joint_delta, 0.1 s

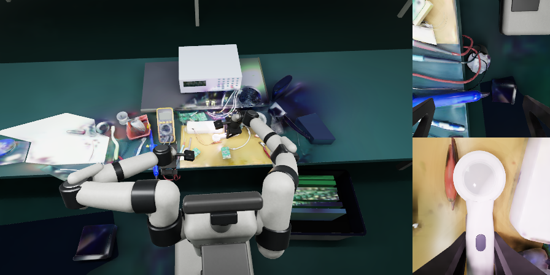R joints -43 20 -45 -59 -18 5 -72, 530 -99 16, -11 32 -94, 98 20 -4, 26. L joints -54 72 -74 -141 -7 58 -57, 314 184 139, 3 0 -100, -100 -1 -3, 89. Camera -154 45 1169, 50 -2 -86, -5 -100 0

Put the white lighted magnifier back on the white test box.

R499501500498501501499485
